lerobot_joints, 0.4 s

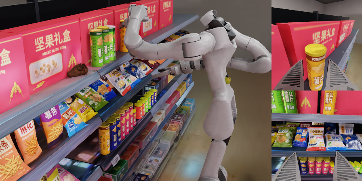R joints -142 3 9 -167 4 -25 6, 363 -261 164, 94 -1 -34, 0 -100 3, 119. L joints -8 5 55 -92 -94 51 41, 600 -318 442, 60 -71 -37, -76 -65 -1, 82. Camera -270 1664 785, 35 -87 -34, -93 -38 0
{"right_j1.pos": -142.2, "right_j2.pos": 3.1, "right_j3.pos": 8.7, "right_j4.pos": -167.1, "right_j5.pos": 3.7, "right_j6.pos": -24.6, "right_j7.pos": 5.8, "right_grip.pos": 99, "left_j1.pos": -8.3, "left_j2.pos": 4.7, "left_j3.pos": 54.9, "left_j4.pos": -91.8, "left_j5.pos": -93.8, "left_j6.pos": 51.4, "left_j7.pos": 41.2, "left_grip.pos": 68}

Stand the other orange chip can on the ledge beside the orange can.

{"right_j1.pos": -142.2, "right_j2.pos": 3.1, "right_j3.pos": 8.7, "right_j4.pos": -167.1, "right_j5.pos": 3.7, "right_j6.pos": -24.6, "right_j7.pos": 5.8, "right_grip.pos": 99, "left_j1.pos": -1.4, "left_j2.pos": 11.2, "left_j3.pos": 52.4, "left_j4.pos": -106.4, "left_j5.pos": -99.4, "left_j6.pos": 52.6, "left_j7.pos": 49.7, "left_grip.pos": 70}
